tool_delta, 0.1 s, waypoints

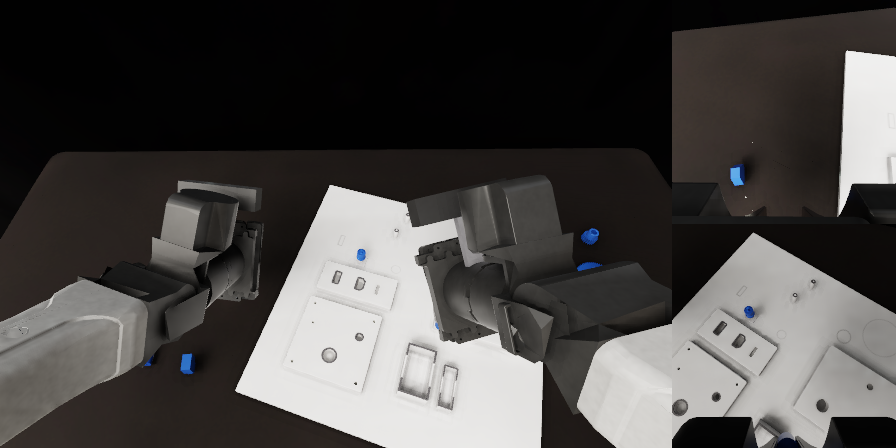R 129 451 195, -13 82 55, 96 -3 26, 13. L -140 516 288, 8 69 72, 99 2 -13, 31. Camera 559, 0 80 59, 100 1 0

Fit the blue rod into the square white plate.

R502452505507494491487 L513465493508510490499
